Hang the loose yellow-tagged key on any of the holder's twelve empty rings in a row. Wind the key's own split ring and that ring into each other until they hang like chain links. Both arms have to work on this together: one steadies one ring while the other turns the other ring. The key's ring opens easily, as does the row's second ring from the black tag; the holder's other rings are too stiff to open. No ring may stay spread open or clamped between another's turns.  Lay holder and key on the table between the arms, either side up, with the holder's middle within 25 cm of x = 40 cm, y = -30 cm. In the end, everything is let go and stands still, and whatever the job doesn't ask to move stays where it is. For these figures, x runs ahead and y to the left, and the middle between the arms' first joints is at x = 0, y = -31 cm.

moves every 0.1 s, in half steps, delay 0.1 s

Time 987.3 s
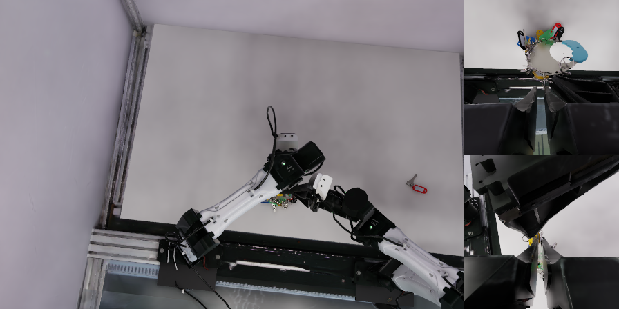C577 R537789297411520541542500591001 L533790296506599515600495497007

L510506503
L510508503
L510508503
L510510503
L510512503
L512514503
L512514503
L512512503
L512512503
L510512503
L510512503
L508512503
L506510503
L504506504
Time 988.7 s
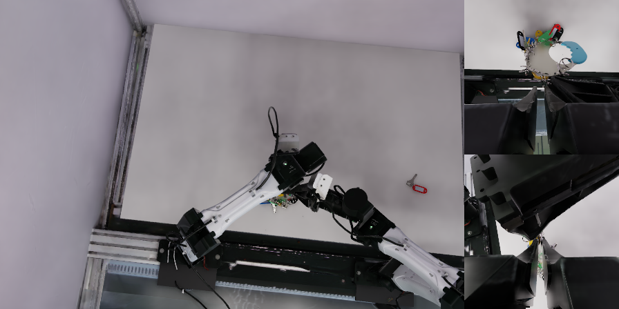C577 R537789298412521541543501591001 L534791296505599516600495497007

R498496498
R496496498
R496496498
R496496498
R496494498
R496494498
R496494498
R496494500
R496494500
R496494498
R496494500
R496494498
R498494500
R496494500
R498494500
R498494500
R498494500
R498494500 L500496500
R498496500 L502494500
R498494498 L502494498
R498494498 L502492498
R498496498 L504492498
R498496498 L504492498
R498496498 L504492498
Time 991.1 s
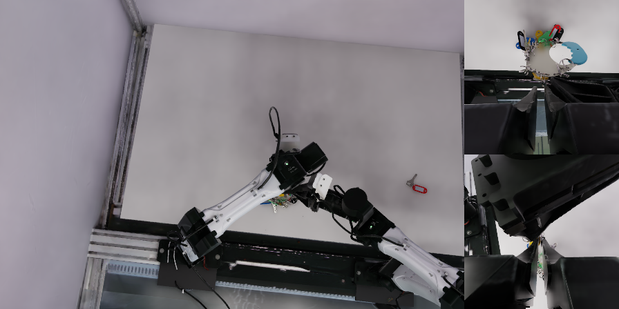C577 R537790298412522542543500590001 L535791296505599516600495497007

L504494498
L504496498
L504498498
R502506502
R502506502 L502498500
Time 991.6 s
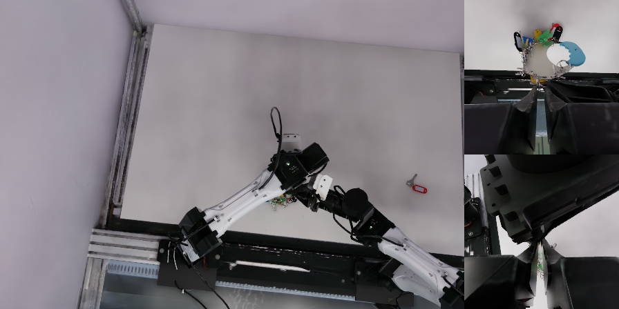C577 R536788297411520541541500591001 L535791296505599516600496497007

R504506502
R504506502 L502500500
R502506502 L500500500
R502506502
R504506502 L498500500
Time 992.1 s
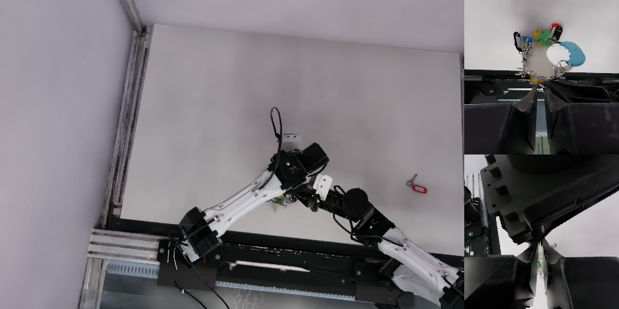C577 R536789297411520541542500591001 L535791296505599516600496497007

R504506502
R502506502
R502506502
R502506502
R502506502
R502506502
R502506500
R502504500
hold
L498498496
L498496496
L498496496
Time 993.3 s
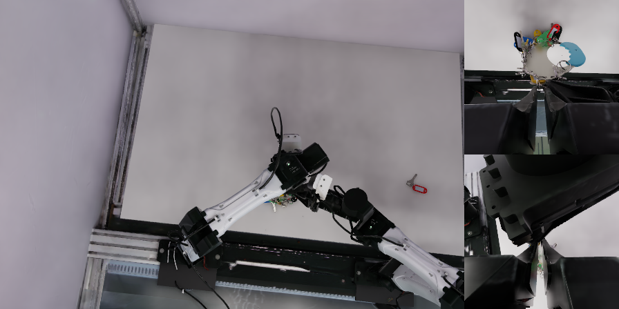C577 R537789298411521541542500591001 L536792296505599516600496497007

L496494498
L496494498
L496494498
L496496496
L496498496
L496500496
